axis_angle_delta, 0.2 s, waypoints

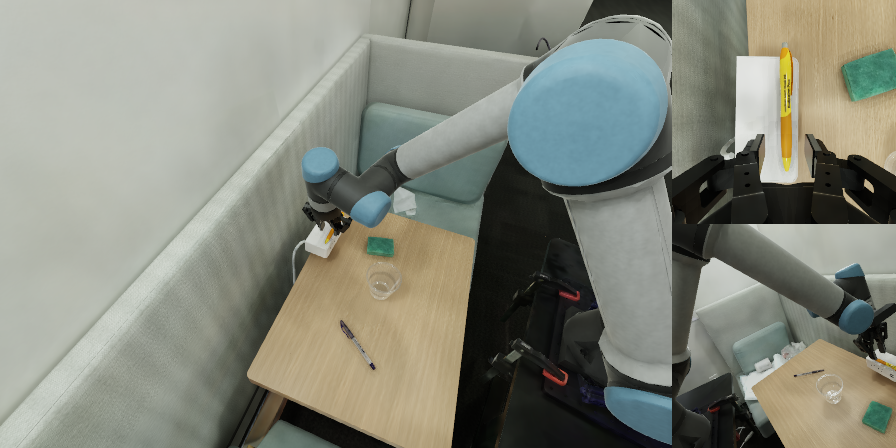R 654 -4 127, 4 -26 -97, -99 -14 0, 36. Camera 362 502 817, 31 -58 -75, -85 -53 6

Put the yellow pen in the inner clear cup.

position: -0.2 0.1 -0.9; rotation: 0.12 0.99 -0.12 0.1; gripper: 3.6
